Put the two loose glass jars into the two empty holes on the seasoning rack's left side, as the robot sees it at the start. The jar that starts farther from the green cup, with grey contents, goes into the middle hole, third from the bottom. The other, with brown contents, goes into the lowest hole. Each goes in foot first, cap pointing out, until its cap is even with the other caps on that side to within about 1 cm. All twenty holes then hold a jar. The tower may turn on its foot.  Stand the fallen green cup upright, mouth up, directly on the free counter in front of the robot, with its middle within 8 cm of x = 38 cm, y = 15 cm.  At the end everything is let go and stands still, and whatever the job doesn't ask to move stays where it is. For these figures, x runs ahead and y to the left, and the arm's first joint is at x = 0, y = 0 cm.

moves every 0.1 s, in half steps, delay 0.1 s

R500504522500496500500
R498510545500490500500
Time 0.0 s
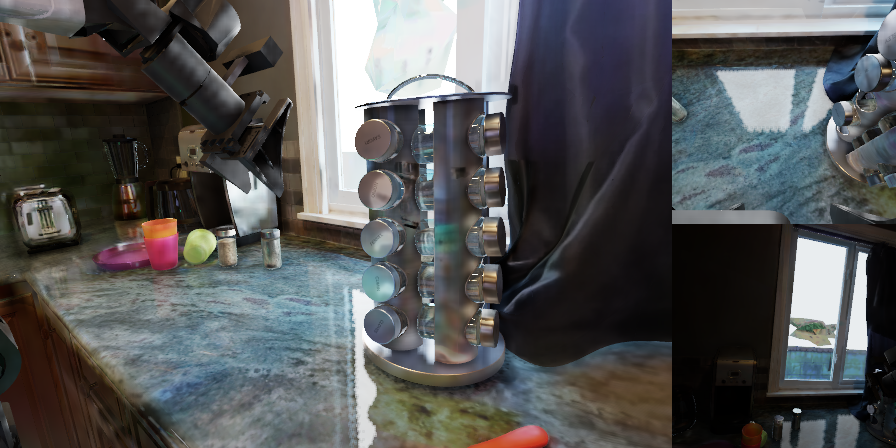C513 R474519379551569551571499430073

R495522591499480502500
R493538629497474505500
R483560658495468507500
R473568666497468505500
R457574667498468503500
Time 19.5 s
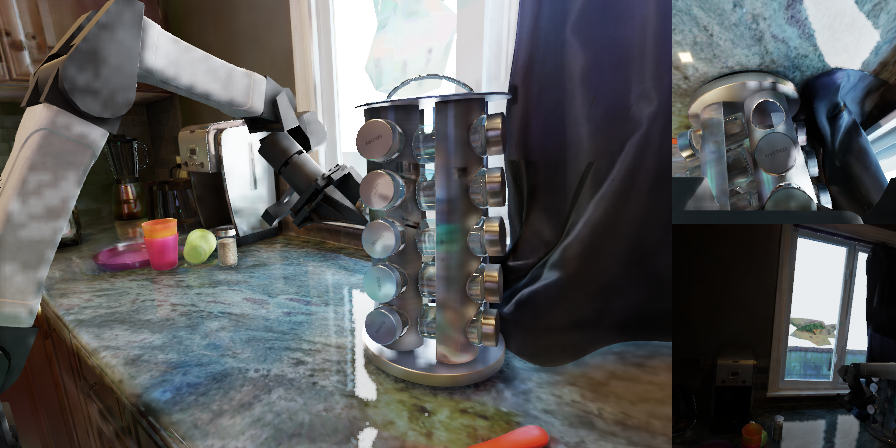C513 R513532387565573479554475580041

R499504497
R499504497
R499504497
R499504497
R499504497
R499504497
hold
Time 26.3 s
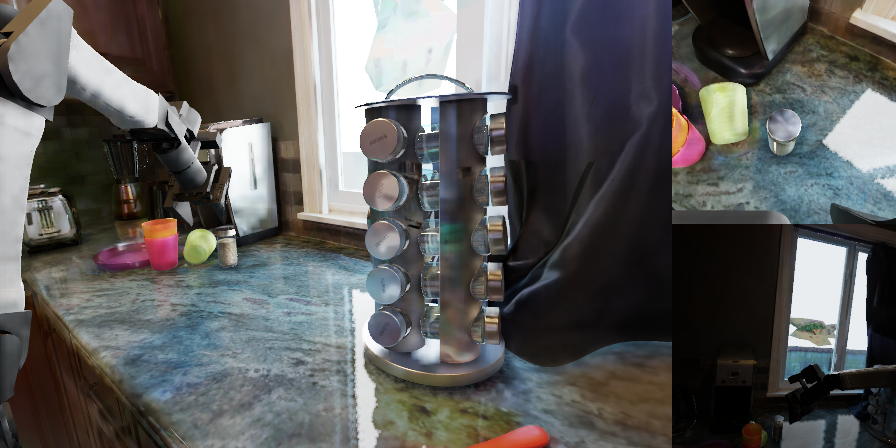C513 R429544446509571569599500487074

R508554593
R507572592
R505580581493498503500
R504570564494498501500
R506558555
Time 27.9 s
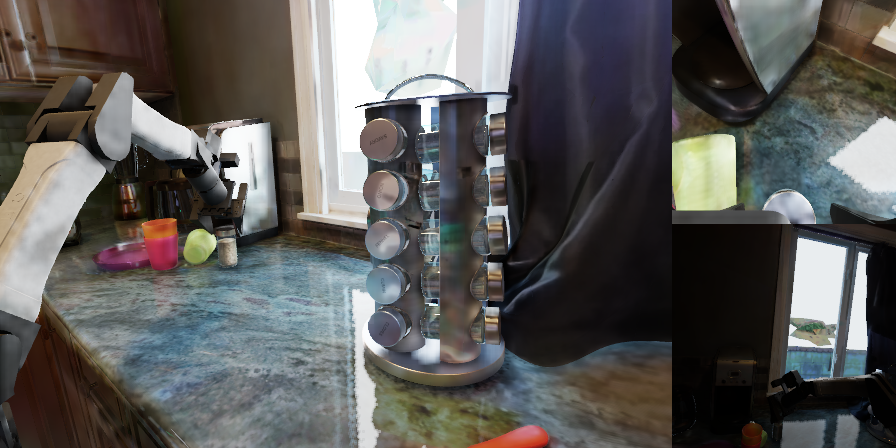C513 R431558470508570571599501488074

hold
R502488504
R502490504
R502494501
hold
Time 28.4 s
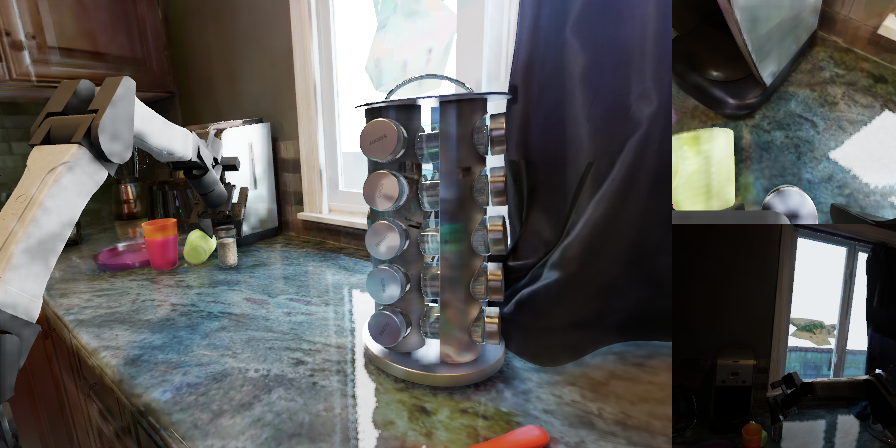C513 R431559470508571570599501488074

hold
R501498498500500500460
R500498500500500500460
R500498500500500500460
R501498498500500500460
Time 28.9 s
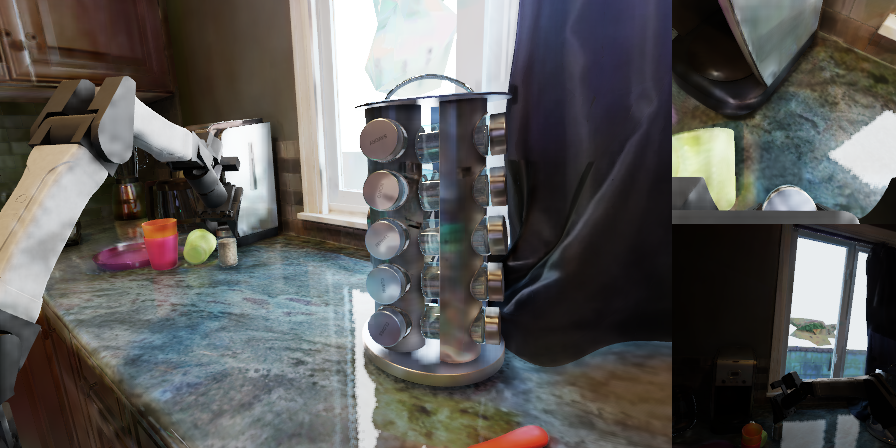C513 R431559470508571570599501488042

R501498498500500500460
R501498498500500500460
R501476498
R501454498
R500428483
R499402473
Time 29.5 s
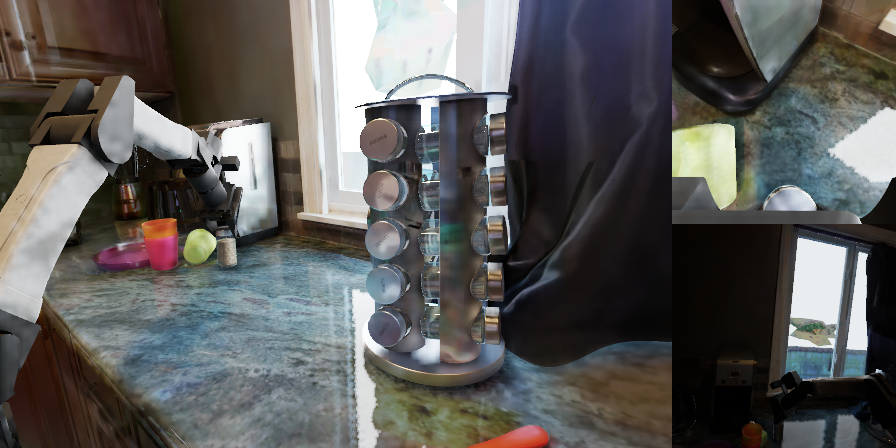C513 R431558469507573568599501488042

R519410455501498488490
R540410442498494479490
R582430430490488459490
R616462417477482442490
R654490397461478429490
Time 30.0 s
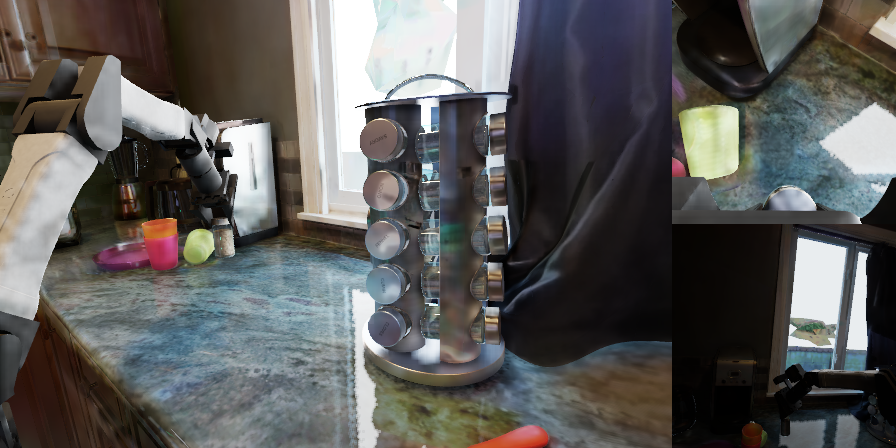C513 R433550461510577564600492494042

R674506379449476423490
R670498367440470422490
R659478365437464422490
R644456369435456428490
R635442375432454433490
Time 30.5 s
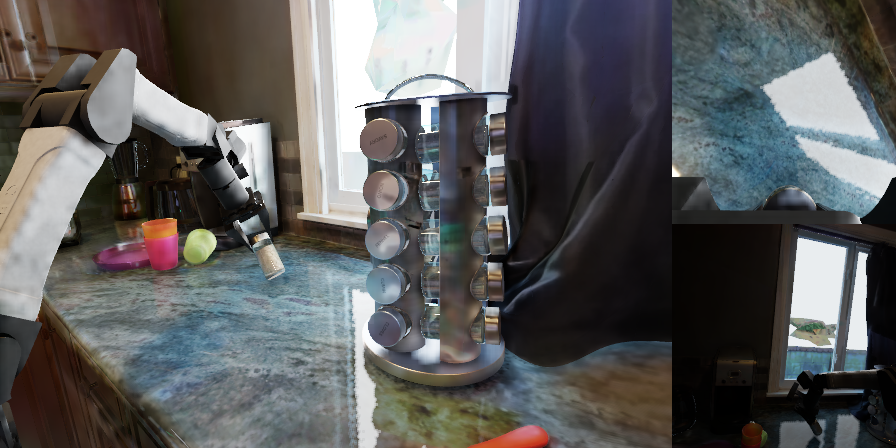C513 R463558437534587535586456526042

R627436376429452441490
R620438376424452445490
R606448379425454453490
R595454388428456460490
R584472407441462469490
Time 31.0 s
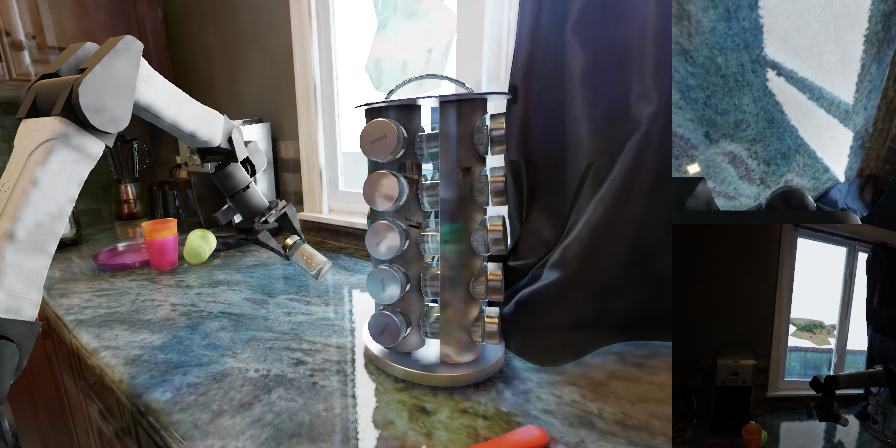C513 R482556416549586509561459568042

R575484423452466474490
R569494439464470478490
R567498456476472478490
R561486479490478479490
R556474493498482479490
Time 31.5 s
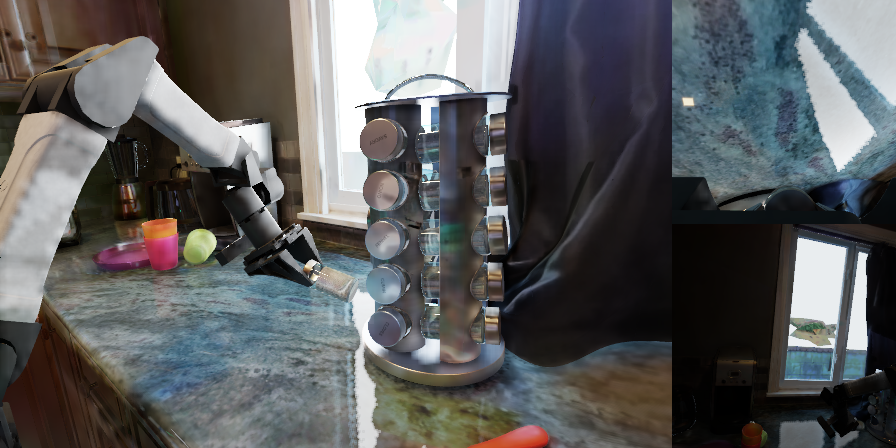C513 R489563402551586492546480586042

R546458508506488477490
R536452511510494478490
R530452509511498481490
R527452504511500481490
R525452503510500482490
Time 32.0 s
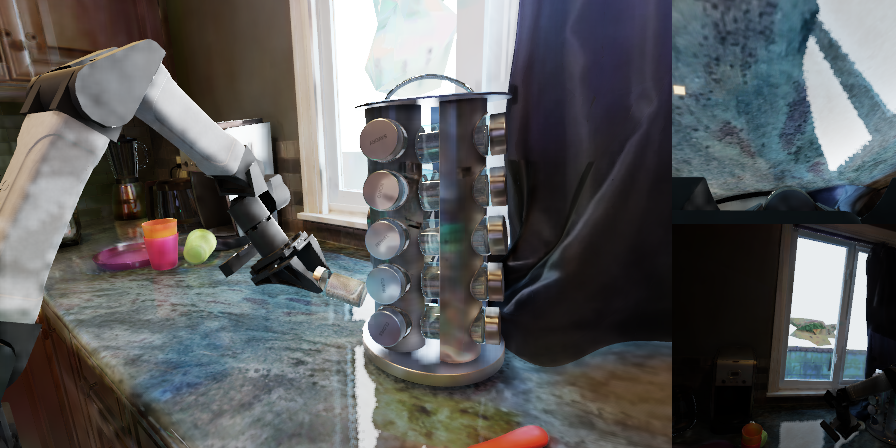C513 R492565401553585494540482590042

R526452501510502482490
R523458502510502485490
R518472503508502488490
R509490501503502495490
R500504500
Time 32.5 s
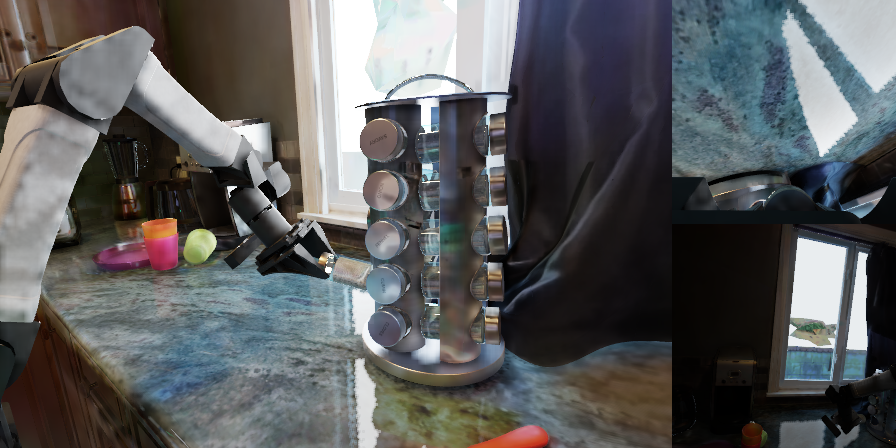C513 R496558402559580498538474589042

R497510498
R497510498
R497510498
R497510498
R497510498
R497510498
R497510498
R497508498
R497508498
R504508491496502502490
R513508482497504501490
R519508472497508501490
R526508467497510501490
R526504469497510501490
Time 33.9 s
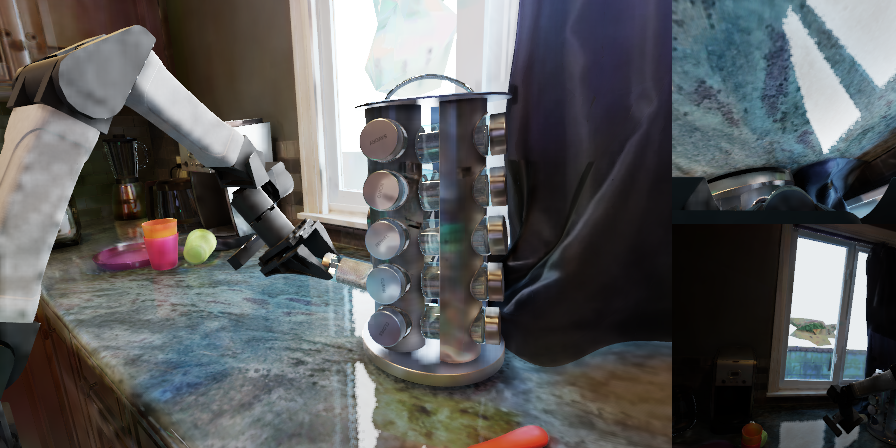C513 R498559399559580495541474587042

R524502473498508499490
R520502478498506499490
R516502480498506499490
R516502484
R515500486500504500490
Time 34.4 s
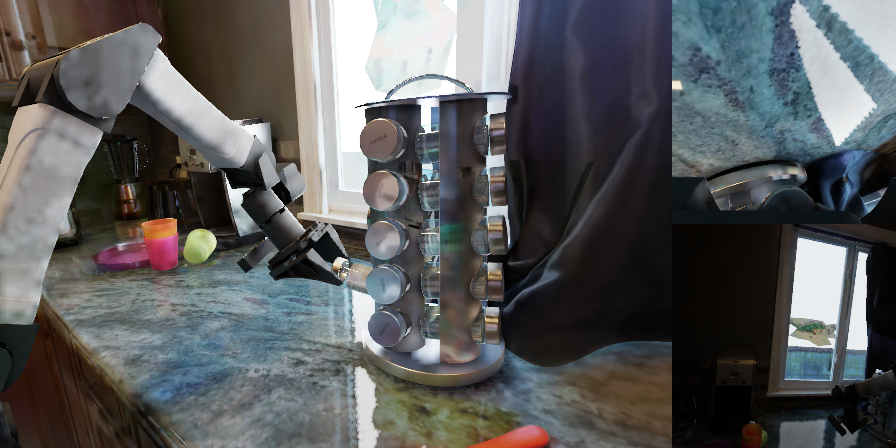C513 R502559394559580492546475585042

R514500487500504500490
R512500489
R509500494
R505500496
hold
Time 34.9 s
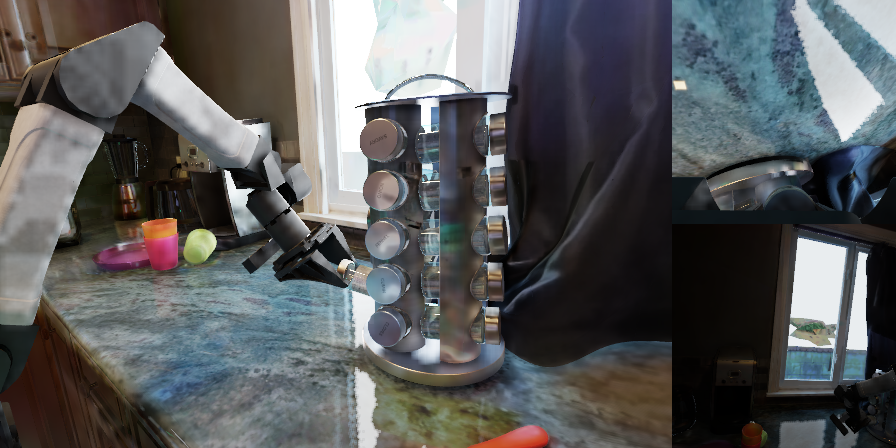C513 R504559392559580491548475584042

hold
R503498502
R503498502
R503498502
R503498502
R503498502
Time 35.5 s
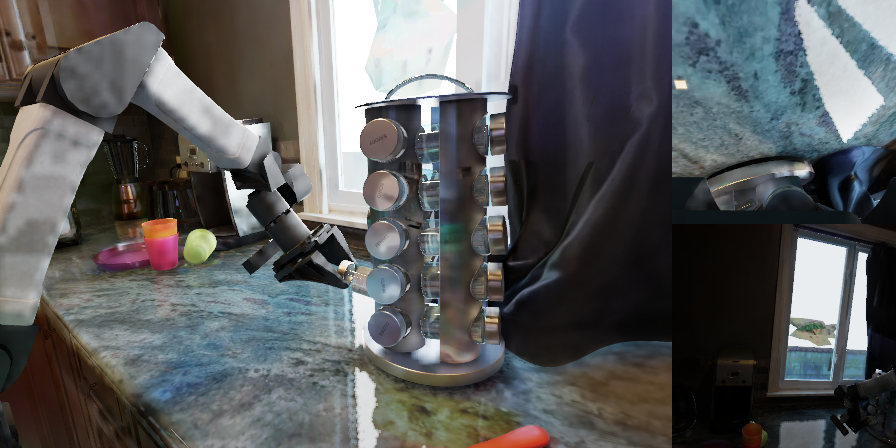C513 R504559392558581490547476585042

R502498504
R502498504
R502498504
hold
hold
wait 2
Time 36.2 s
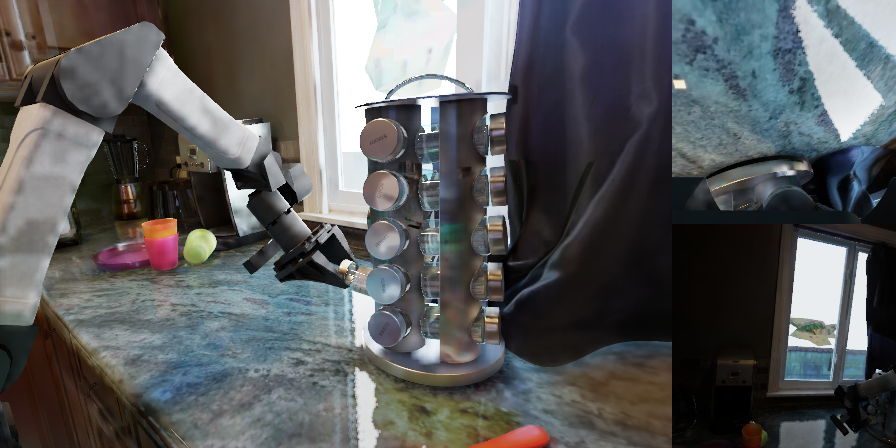C513 R504559392559580491547475585042

R500494500499502497490
R502492497
R502492497
R502492497
R502492497
R502492497
R502492497
R501492498
R501492498
R501492498
R501494498
R500494500
R500494500
R500494500
R500494500
R500494500
R500496500
R500496500
R500496500
R500496500
R500496500
R505498496498500499490
R511500491
R515504486497500493490
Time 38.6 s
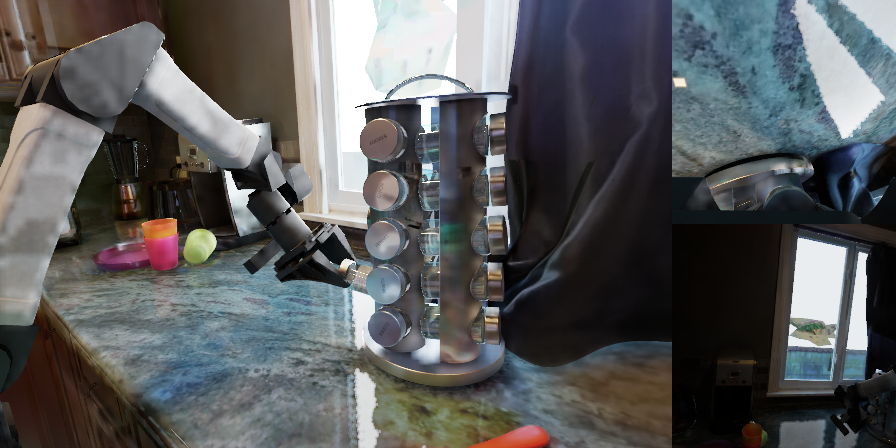C513 R505559391559580490548475584042

R517508485495500489490
R516516487493498485490
R516520484489498480490
R515518486490498483490
R512514489492500487490
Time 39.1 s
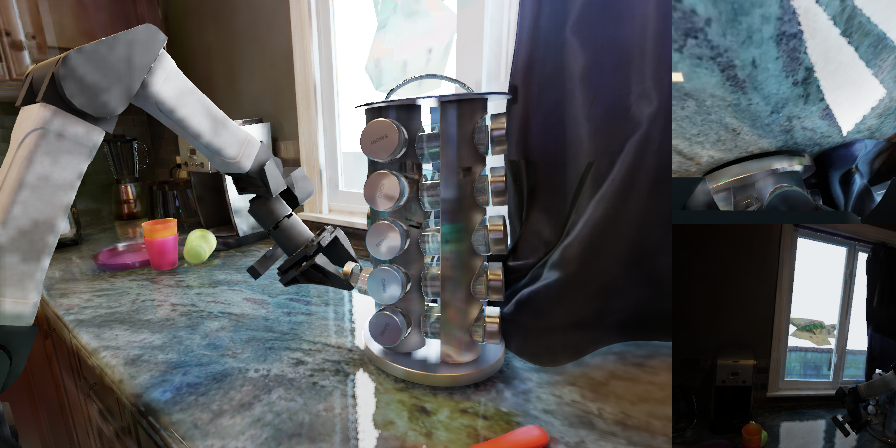C513 R506560390563577489547474585042

R508514491492500490490
R508512491494500491490
R508514491494500491490
R508512491494500491490
R507512493493500493490
R505510496495500497490
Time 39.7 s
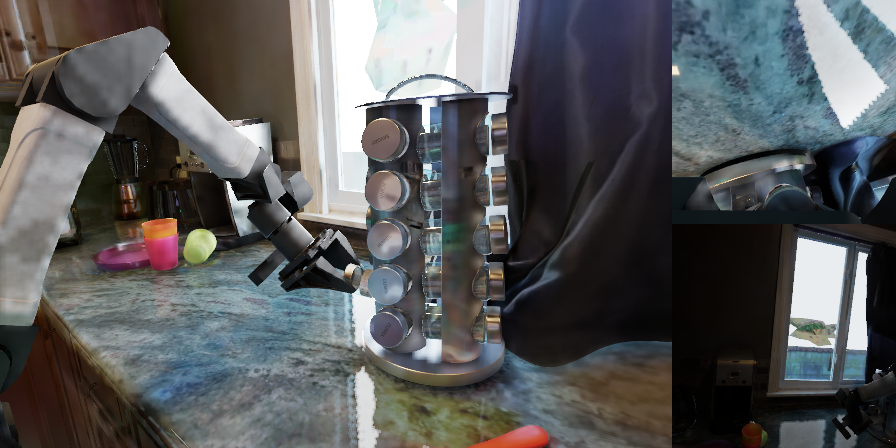C513 R507560389565575488546474585042

R505508496
R502506497
R501506498
R499506497
R499506497
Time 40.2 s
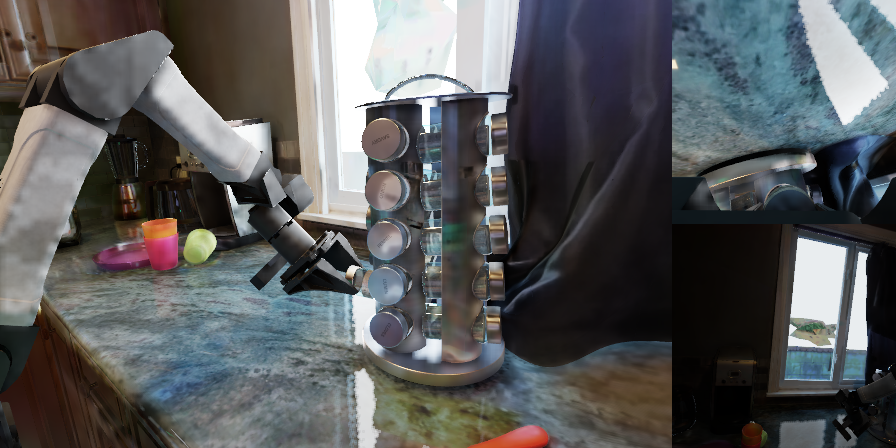C513 R508561389567573487545474586042

R498504499
R498504499
R498504499
R498504499
R498504499
R497504501
R497504501
R505504496
R513504492
R521506488
R526504487500502500490
R527504489
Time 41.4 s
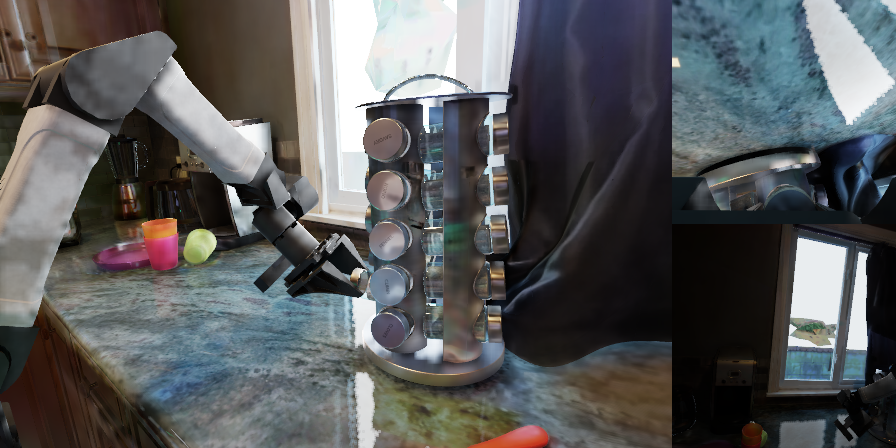C513 R510561387566573485546475585042

R526504491
R525502493
R525502493
R517502497
R512502501
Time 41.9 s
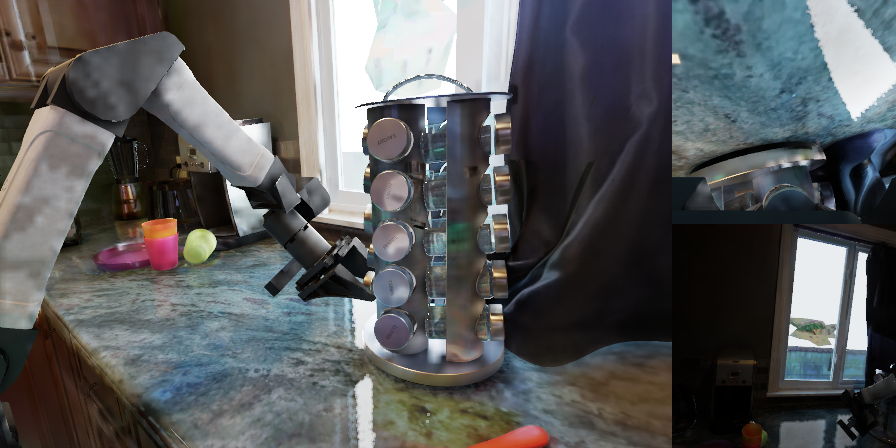C513 R515562384567573484546476585042

R505502503
R504502505
R504502505
R504502505
R502502504
R501502506
R501502506
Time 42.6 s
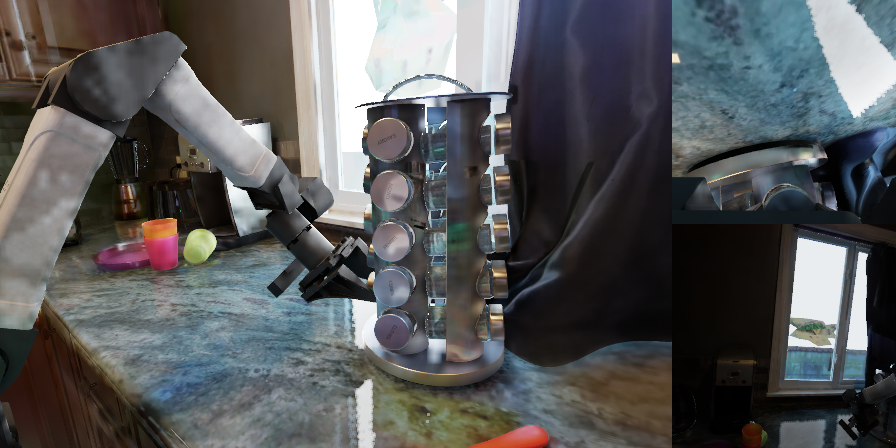C513 R516562383567573484546476585042

R500500507
R500500507
R500500507
R498500506
R498500506502500501521
R499500504502500501521
R499500504502500501520
R496506502
R494508501
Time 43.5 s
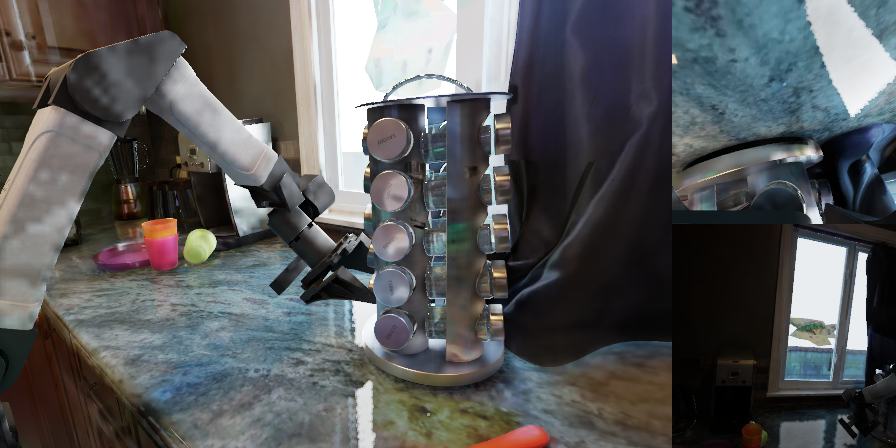C513 R517561384568572485546474585063

R494508501
R496508499
R475504507
R458498515
R431482523498500503511
R405466532498498503511
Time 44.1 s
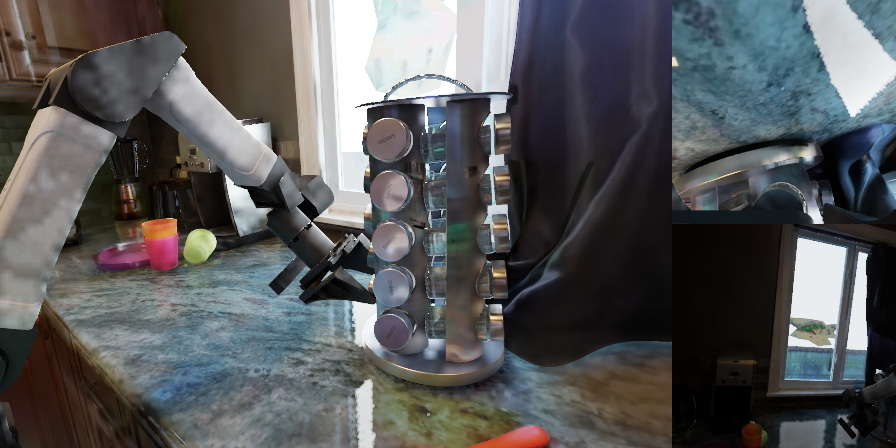C513 R515561385567573485547473584065

R399452537504502505506
R409438537512506504500
R432442543533516506500
R444458549549520510500
R442484567566524521500
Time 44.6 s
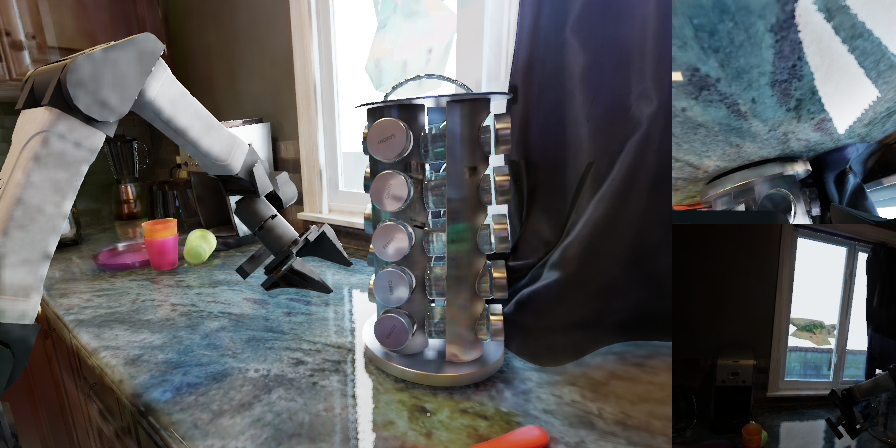C513 R499559396564576490549470582074

R432504584575526528500
R420508605583526538500
R411512621587526543500
R404514635588526549500
R399516642587528553500
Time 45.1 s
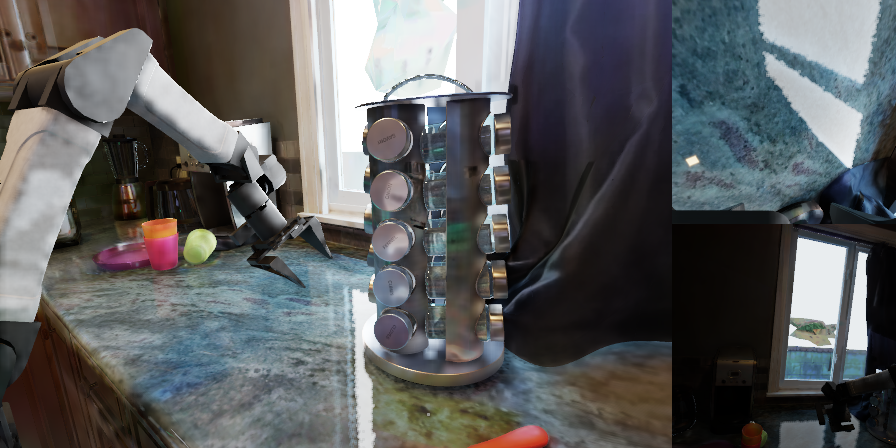C513 R488562410550586514568451555074

R389514647583526560500
R379518647578524566500
R366514643572520575500
R359508641567518578500
R349494636561514584500
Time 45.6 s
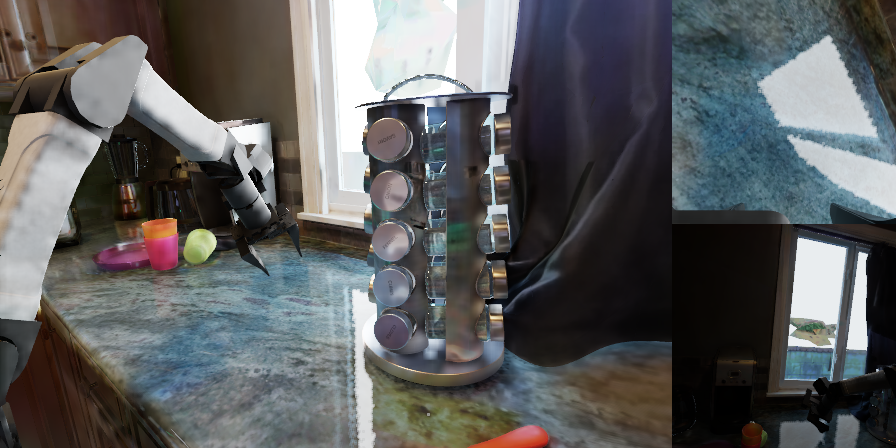C513 R469566434524585547591463520074

R342482634559510587500
R334472621551504591500
R329464610545500592500
R340460591536496588500
R350454576528492583500
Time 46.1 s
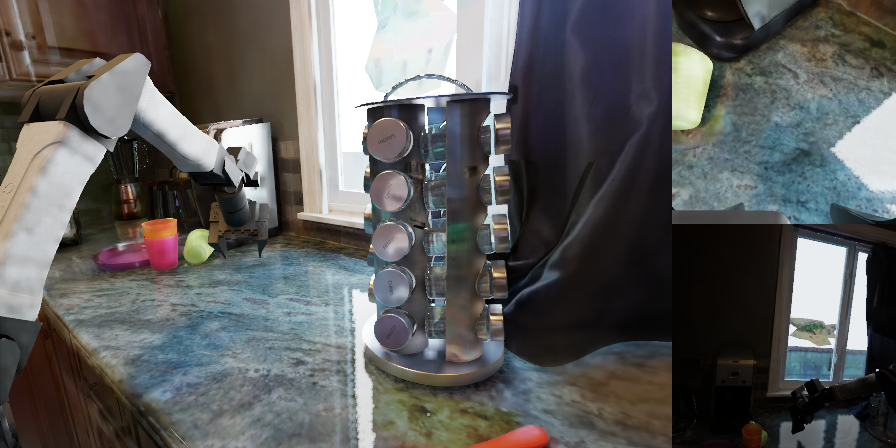C513 R441566454488571570599509507074

R374454559523492569500
R394454548519492560500
R417460535516492543500
R437470527512492532500
R457478519508494520500
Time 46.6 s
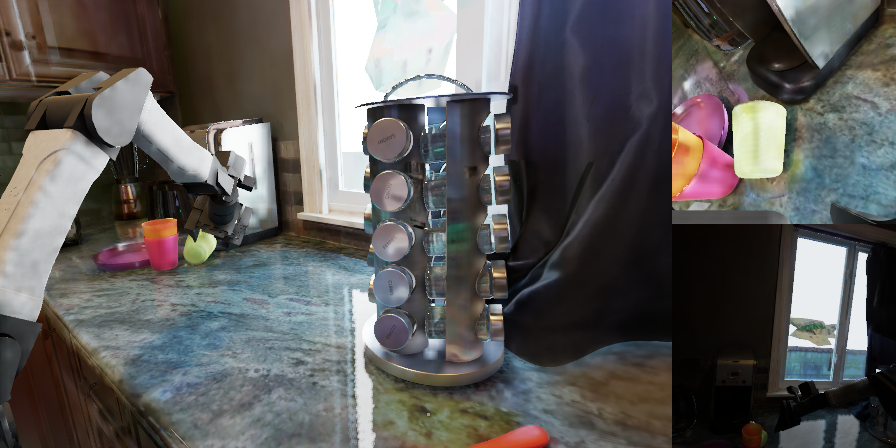C513 R422562463464554576589544511074

R472484512506496512500
R479488510507496505500
R482488509508496503500
R483490507506494502500
R483492507506494502500
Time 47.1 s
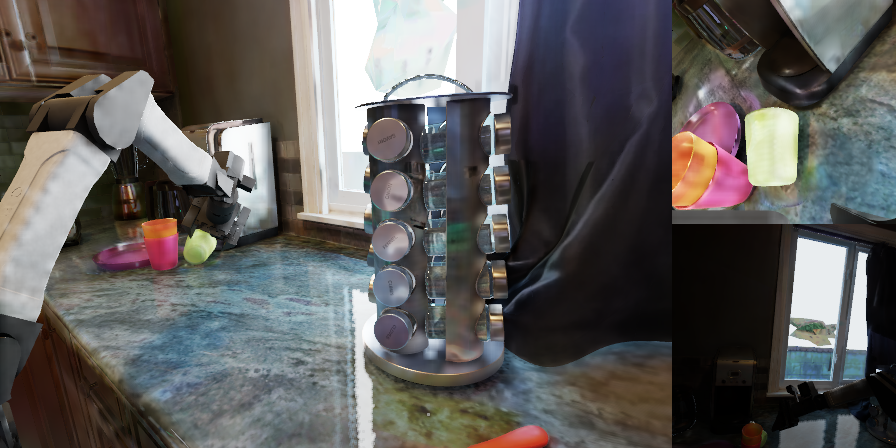C513 R420560464461551577586549512074

R485494504504496501500
R491496503
R496498502
hold
R504504498
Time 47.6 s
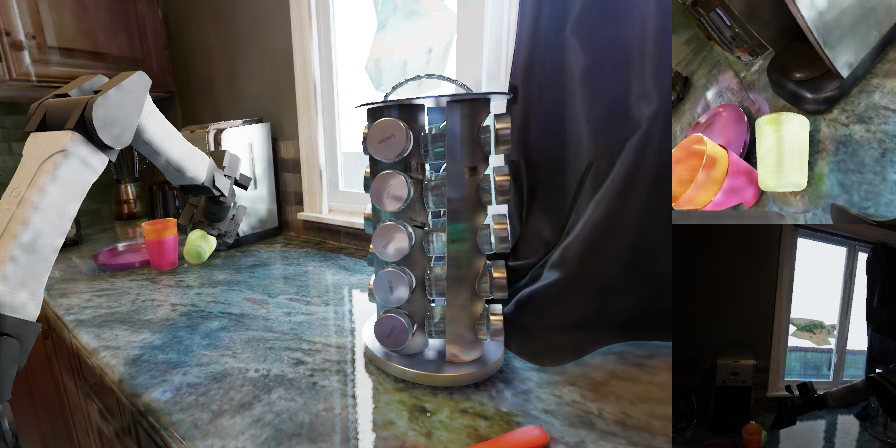C513 R417559465458548577586550515074

R502504497
R504504498
R502504497
R502504497
R502504497
R502504497
R502504497
R491510513493496500500
R481520531487492498500
R474526545480488498500
R460532540473484496500
R455538527471484497500
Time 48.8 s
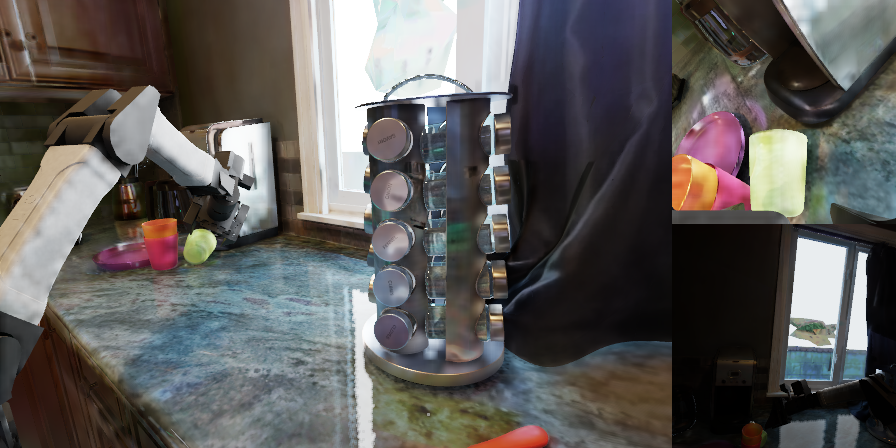C513 R417560473457549576585550516074

R455546515471486497500
R463552504473492496500
R471554499475494497500
R478548497481498496500
R483538500486498495500
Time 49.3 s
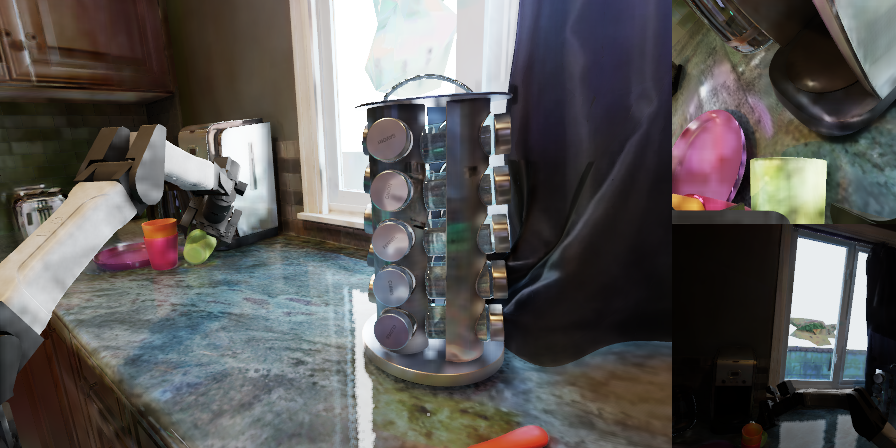C513 R409566481452555568584551518074

R489524495488500496500
R496514495491502496500
R498508492492502494500
R501506491492502494500
R501506491492502494500
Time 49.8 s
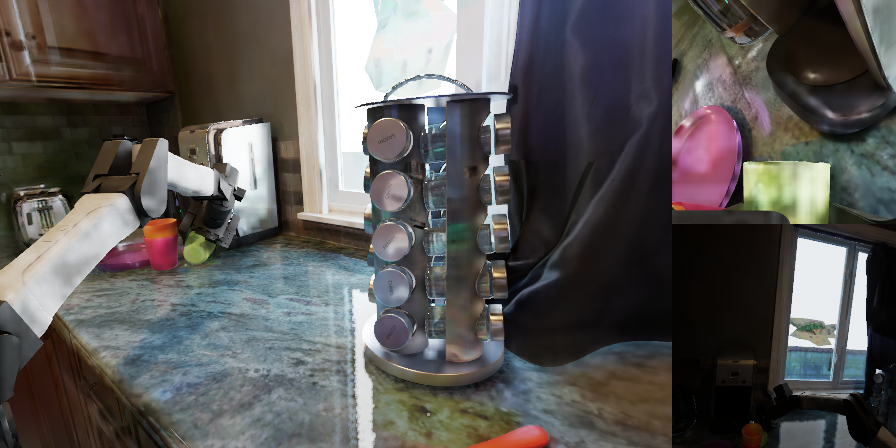C513 R407569482451557566584551517074

R500506493493502495500
R500506493493500495500
R497508493495500497500
R498506496
R499506497
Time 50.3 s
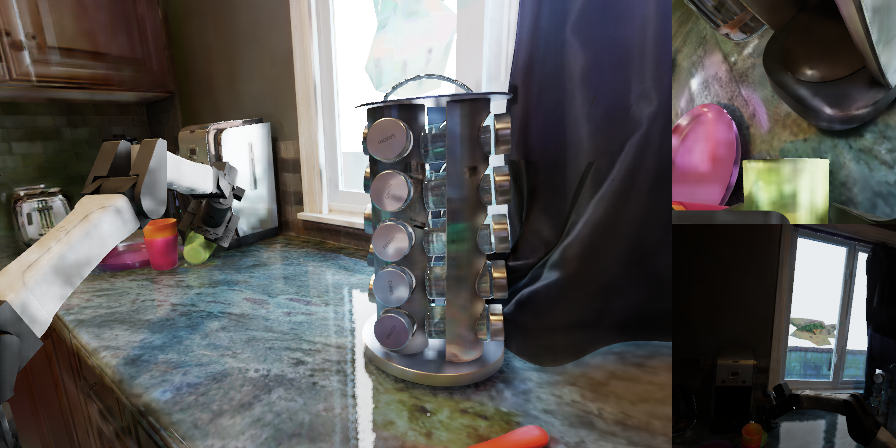C513 R407569481453559565585551515074

R501504498
hold
hold
hold
R503502499500500500493
R501502498500500500493
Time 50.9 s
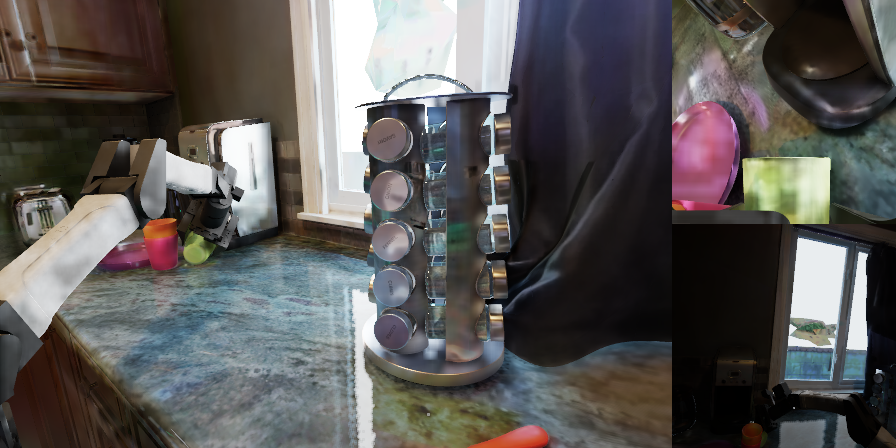C513 R407570481453560565585550515071

R501502498500500500487
R501502498499500502487
R501502498499500502487
R503502499500500500487
R503502499500500500493
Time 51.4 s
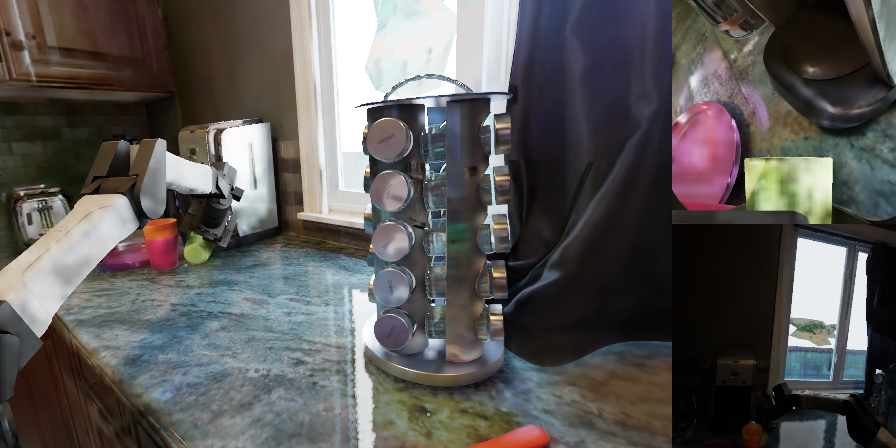C513 R407570481453560565585550516065

R500502500500500500493
R512488489500500500493
R525474481
R545448463
R567422449
